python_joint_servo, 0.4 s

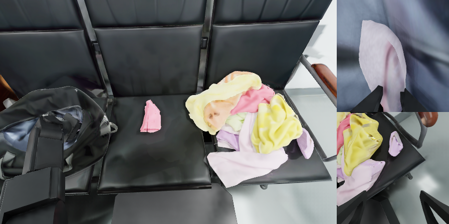R joints 48 14 -50 -112 -54 8 45, 218 -503 234, 65 -20 -73, -49 -85 -20, 82. L joints 8 -18 18 69 48 24 -63, 508 415 77, 42 -19 -89, 72 -53 45, 16. Torso joints 140. Base. Camera 219 24 695, 51 0 -86, 0 -100 0
right.servo_j([0.843, 0.245, -0.867, -1.957, -0.936, 0.137, 0.779])
right.gripper.move(0.082)
left.servo_j([0.140, -0.312, 0.311, 1.212, 0.835, 0.420, -1.093])
left.gripper.move(0.016)
torso.move(0.140)
base.move(0.000, 0.000, 0.000)

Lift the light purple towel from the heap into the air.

right.gripper.move(0.084)
left.servo_j([-0.013, -0.373, 0.423, 1.616, 0.843, 0.533, -1.264])
left.gripper.move(0.000)
